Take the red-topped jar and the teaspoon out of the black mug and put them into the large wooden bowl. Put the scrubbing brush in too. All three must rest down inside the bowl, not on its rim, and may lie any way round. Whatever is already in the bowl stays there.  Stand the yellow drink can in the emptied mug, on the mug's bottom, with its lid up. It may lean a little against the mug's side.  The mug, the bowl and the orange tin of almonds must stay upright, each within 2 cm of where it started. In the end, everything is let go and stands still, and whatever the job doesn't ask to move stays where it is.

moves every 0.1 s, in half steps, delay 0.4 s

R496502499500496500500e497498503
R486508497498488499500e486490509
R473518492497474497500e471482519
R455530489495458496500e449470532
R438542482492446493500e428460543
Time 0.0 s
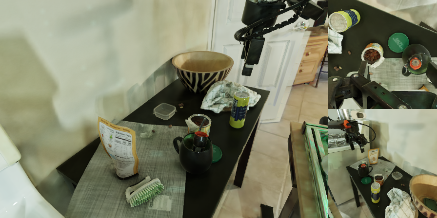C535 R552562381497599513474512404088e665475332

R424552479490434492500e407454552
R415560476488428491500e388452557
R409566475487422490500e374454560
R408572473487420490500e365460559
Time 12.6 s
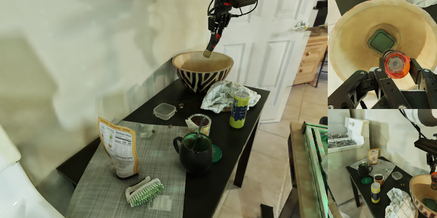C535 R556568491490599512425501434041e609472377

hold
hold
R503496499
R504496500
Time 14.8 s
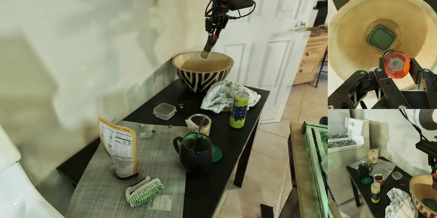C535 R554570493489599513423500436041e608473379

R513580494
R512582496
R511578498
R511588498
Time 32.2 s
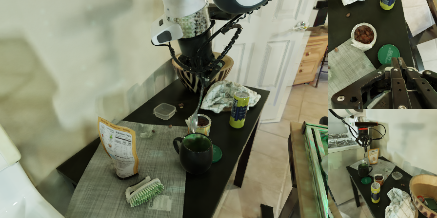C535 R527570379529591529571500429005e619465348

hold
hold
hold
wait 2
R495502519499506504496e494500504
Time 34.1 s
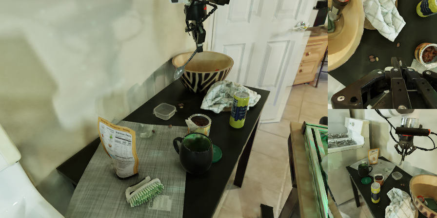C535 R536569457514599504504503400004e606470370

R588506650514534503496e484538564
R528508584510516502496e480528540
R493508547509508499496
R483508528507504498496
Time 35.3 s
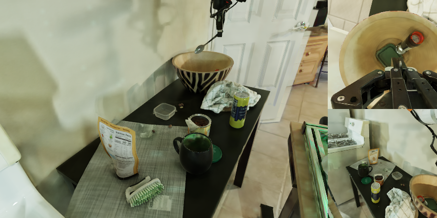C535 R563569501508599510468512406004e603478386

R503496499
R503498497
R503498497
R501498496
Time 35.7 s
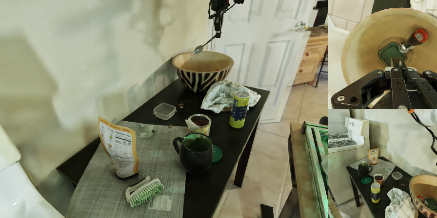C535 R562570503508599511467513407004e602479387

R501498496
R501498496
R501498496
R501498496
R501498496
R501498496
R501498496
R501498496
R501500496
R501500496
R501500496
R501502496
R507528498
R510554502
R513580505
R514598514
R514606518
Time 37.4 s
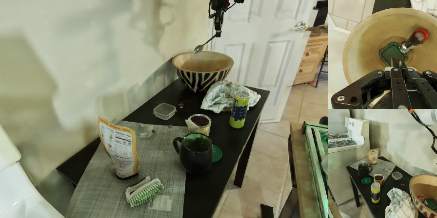C535 R562570503508599511467513407004e602479387

R512610520
R509610521
R505600519
R502600518
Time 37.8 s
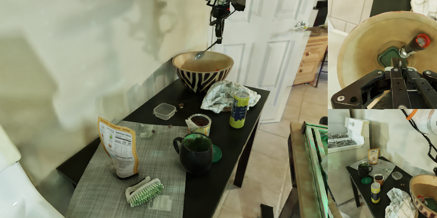C535 R564581502510599511467513407004e601480389

R500600517500498506496
R499588514500496506496
R499576514500496506496
R498558512
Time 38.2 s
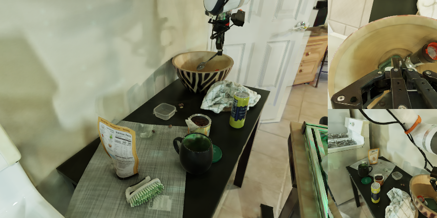C535 R567595503511599511466514407004e598484393

R496544511
R496530511
R496522511
R496518511500498504530
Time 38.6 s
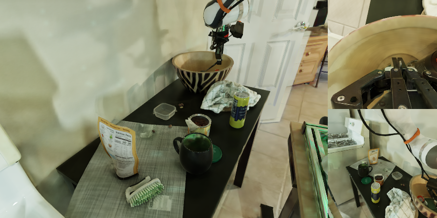C535 R567606504510599511466514407004e596488396

R496516509500498504530
R496514509499498504528
R496514509499498504518
R496514509499498504508
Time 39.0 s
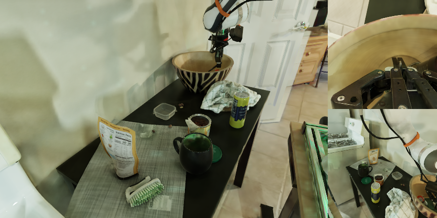C535 R567608504510599511467514407006e596489397

R496514509
R498514510
R498510510
R498504510
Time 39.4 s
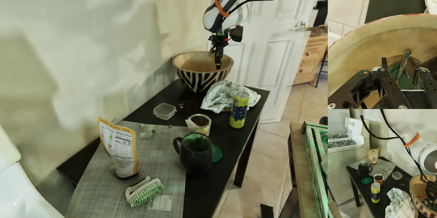C535 R567608504510599511466514407035e596489397

R496500509
R495498507
R497498503
R498474499
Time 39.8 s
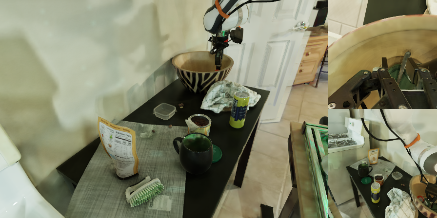C535 R567610504509599510467513406034e595490398

R500452496
R499426487
R498406471
R498398456496500499534
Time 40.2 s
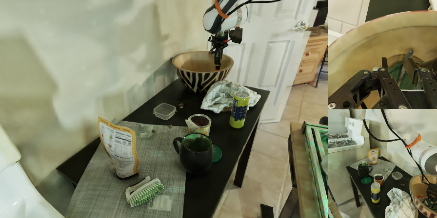C535 R566610506508599511467513406034e596490398

R494398444497500497534
R497414437498500495540
R501432432497502492540
R510458440497504492532
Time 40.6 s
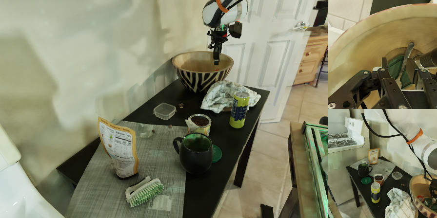C535 R564601507506599512467514407037e597488396

R519478450497506492523
R526490461497506492513
R527496468497506492500
R527496470498506493500
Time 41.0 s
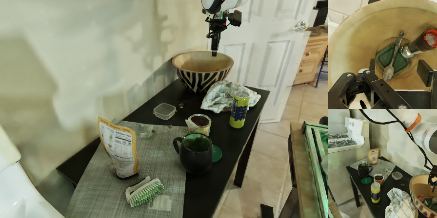C535 R559589502505599512469513406075e599483391

R524494471498506493500
R519492473498504493500
R512492479
R504494489
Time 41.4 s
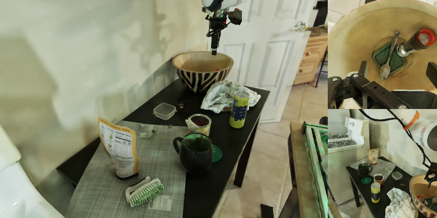C535 R560589501505599512469513406089e600481389

R501498496
hold
R500502504
R500502506
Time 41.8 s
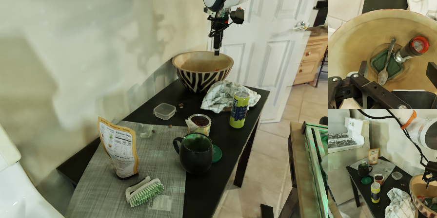C535 R562588497508599511468513406089e600480387

R498502506
R498502506
R498502506
R498502506
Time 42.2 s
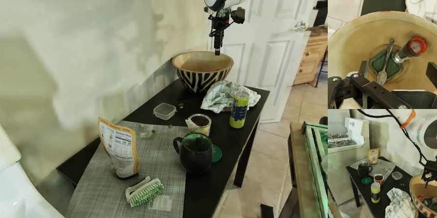C535 R563588497509599511467513406089e601479387

R498502506
R498502506
R498502506
R498502506
R498502506
R498502506
R498502506
R498500506
R499500504
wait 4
R498500499e503498499
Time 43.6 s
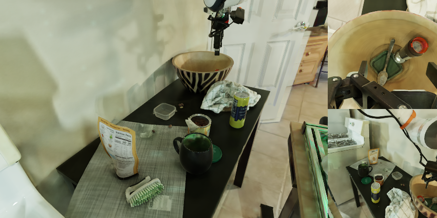C535 R562588497509599511468513406089e600480387

R495500496499502502500e501498498
R486500492501506503500e499498497
R475500486501508503500e496498494
R463500479501512503500e495498492
R451500472501516503500e491498490
R441498464500520504500e488498487
R436498460501522503500e487496484
R432496454501526503500e488496482
R426496448501528503500e486496480
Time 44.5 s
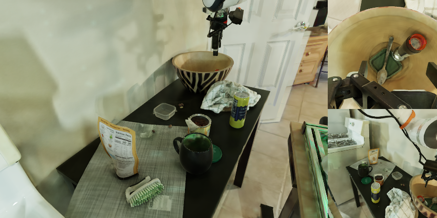C535 R559588496508599511464513408089e599480387

R424496441501530503500e487494478
R421496433500532504500e486494475
R419494428500534504500e487492473
R417492421499536504500e487492472
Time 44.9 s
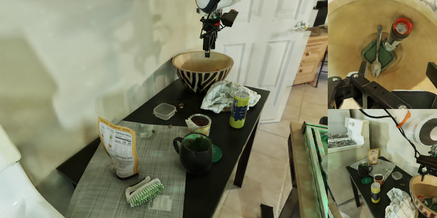C535 R549589491507599511454513412089e597480385

R416492412499538502500e488492470
R414490407501540503500e489490468
R414488400501542503500e490490466
R415488394500544504500e490488464
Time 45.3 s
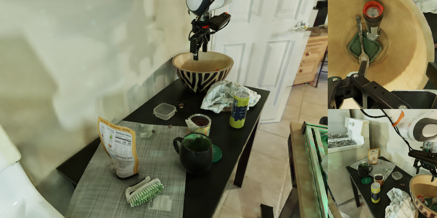C535 R535589482506599511441512420089e594480382

R419486389500544504500e491488462
R421486384501544503500e494488461
R425486379501546503500e494486459
R427488373501548503500e496486460
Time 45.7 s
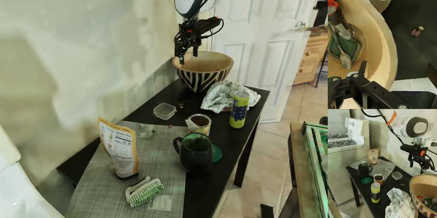C535 R520589469506599510426511434089e591480379

R430488370501548503500e497486458
R434488365501548503500e499486459
R439486363501548503500e500486457
R445486361501548503500e501486458
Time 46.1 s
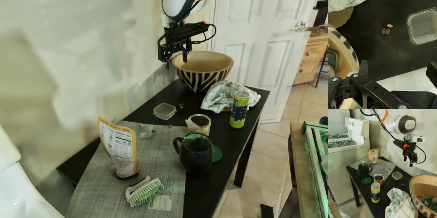C535 R506589453505599510413510451089e588480374

R451486361503548503500e504486457
R456486359503550503500e506486457
R463486357503550503500e508486458
R468488355503548503500e508486458
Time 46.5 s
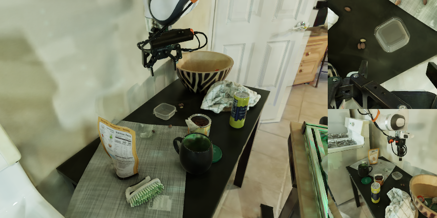C535 R493588434505599510404507473089e586479368

R476488356503548503500e510486459
R482488358501548503500e511484459
R488488358501546503500e513484460
R495488363503546503500e515484461
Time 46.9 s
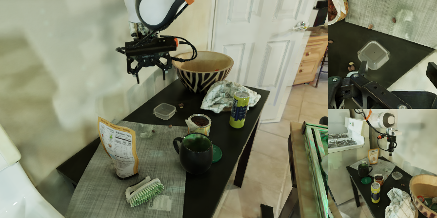C535 R483587414504599510400505496089e584479363

R499488364504544501500e517484462
R506488367504544501500e518484464
R511488371503542503500e519484467
R513488378503540503500e521484467
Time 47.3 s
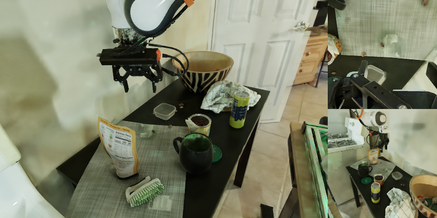C535 R476586393504599510402502519089e583478357

R517490384503540503500e522484470
R524490389503538503500e522484470
R526490394504536501500e523484473
R529490402504534501500e525484475
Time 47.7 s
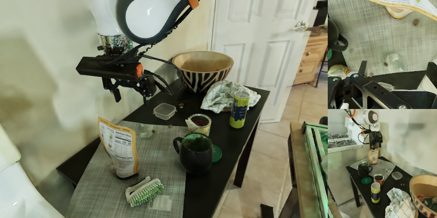C535 R473586374503599511408499538089e583478352

R531490409504530501500e524484477
R532490416503528503500e525484480
R533492425501526503500e524486482
R535492432502524501500e524486483
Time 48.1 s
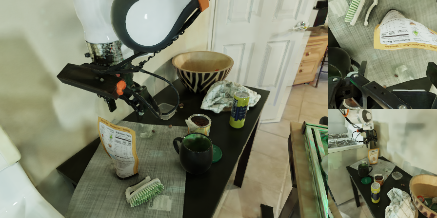C535 R472585358503599512416496554089e583478348

R536492441502522501500e523486485
R535492449502518501500e524486488
R534494457502516501500e523486490
R533494465502512501500e522486493
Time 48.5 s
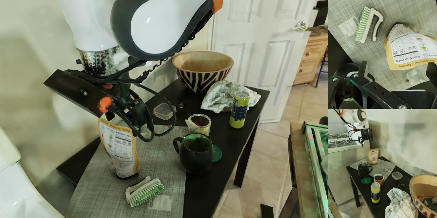C535 R472584347502599513423493564089e584477345

R533494476501510498500e521486495
R532494484501506498500e520488497
R531494491
R531494493
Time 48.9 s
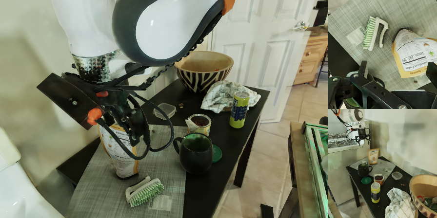C535 R473584340502599513429492570089e584477344

R531494493
R531496493
R526496493
R519496495
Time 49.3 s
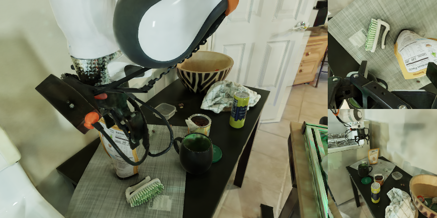C535 R473584339502599513430492571089e585477343

R511498498
hold
hold
R495502502
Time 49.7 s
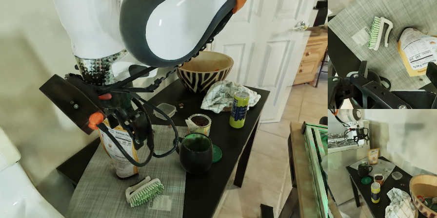C535 R477583338503599514430492571089e586476343

R493502502
R493502502
R493502502
R494502500
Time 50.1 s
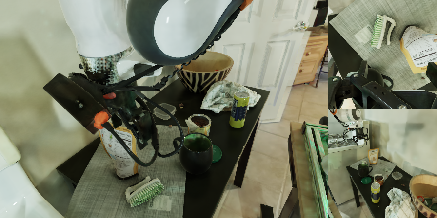C535 R478583339503599514431492572089e587475343

R494502500
R494502500
R494502500
R494502500
R492502499
R492502499
R492502499
R494500500
R494500500
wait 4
R496544499e482510497
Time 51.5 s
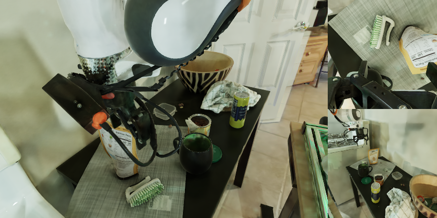C535 R477583339503599514431492572088e587476343

R492640499e443538493
R498732499e406568487
R506708502e418562490
R516686504e429558490
R513600501e464532494
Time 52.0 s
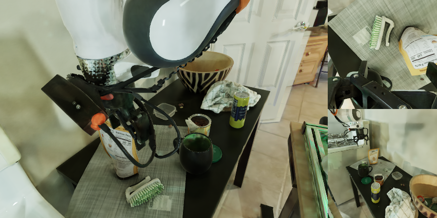C535 R476587338502599513430492571088e583478343

R507536498
R505498498
R504484500
R506484500
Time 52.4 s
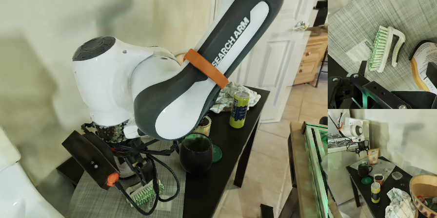C535 R476619339504599514429493570088e573486341

R506486500
R508488501
R511492500
R513498501
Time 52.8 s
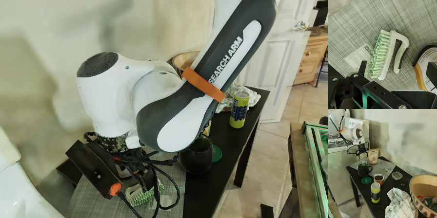C535 R476620338504599514429493571088e571488341

R511500500
R507502498
hold
hold
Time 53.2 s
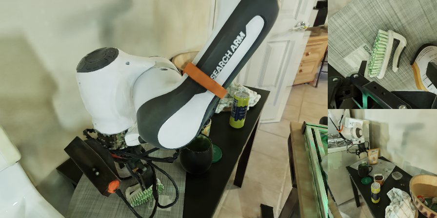C535 R476618339503599514430492571088e572487341

hold
hold
hold
R496520500500502500494
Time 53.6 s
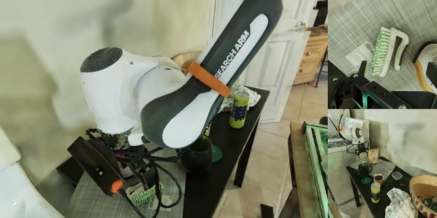C535 R477618339503599514430492571088e573486341

R495540502500504500494
R492560503500504500493
R492572505
R490566505
R489560506e467536479
R487550506e473534477
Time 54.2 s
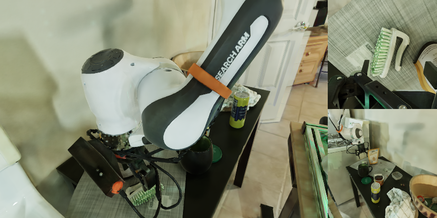C535 R478620338503599513431492572082e572487341

R486544503
R486538497
R486532497
R486530499
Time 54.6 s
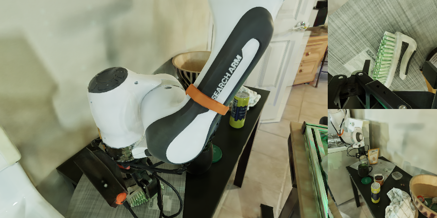C535 R478628339503599514432491573080e569490340

R483530500
R484532498e481528478
R484532498e480530475
R482528497
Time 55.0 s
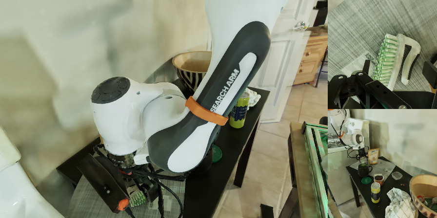C535 R478632339503599515432491573080e568492338

R482522495
R482518497
R481514499
R480514501
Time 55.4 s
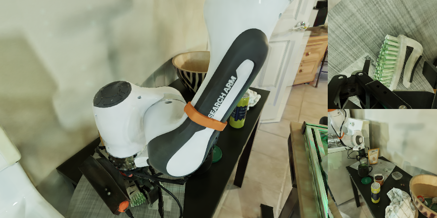C535 R479634339503599515433491574080e567493337

R480514501
R485514501
R489510500
R494506498
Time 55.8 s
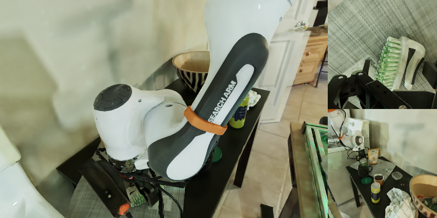C535 R478635339503599514433491574080e566494336

hold
hold
R504496500
R506496502
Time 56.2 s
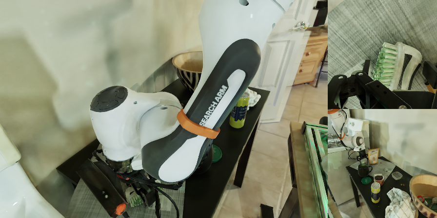C535 R476637339503599514432492573080e565496335

R507496503
R507496503
R506496500
R506496500
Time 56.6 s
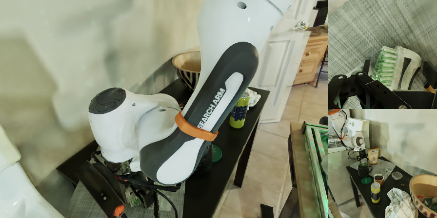C535 R475637339502599514432492573080e564497335

R504496500
R504496500
R503494499
R503494499
R503496499
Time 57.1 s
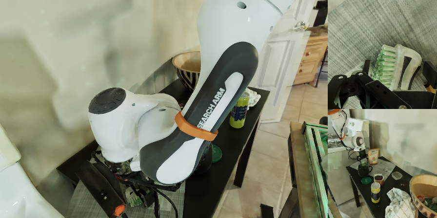C535 R476637339503599514432492573080e564496335

R503498499
hold
hold
R504500500
R504500500500502500460
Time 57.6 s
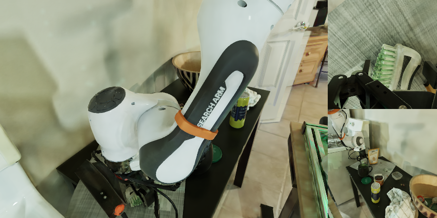C535 R476636339503599514432492573080e565496335

R504500500500502500460
R503500499500502500460
R503500499500502500460
R503500499500502500460
R503500499500502500460
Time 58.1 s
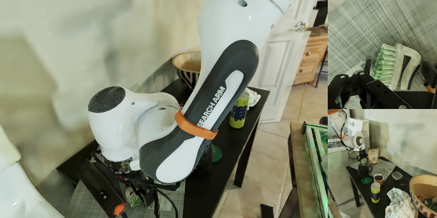C535 R476636339503599514432492573067e565496335

R501500498500502500460
hold
hold
hold
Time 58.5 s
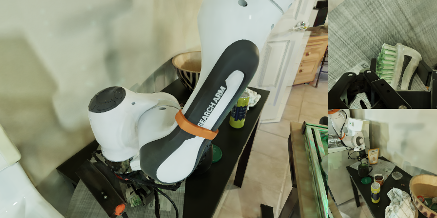C535 R476636339503599514432492573064e565496335

hold
R500474500
R500450500
R499422502
R499402502
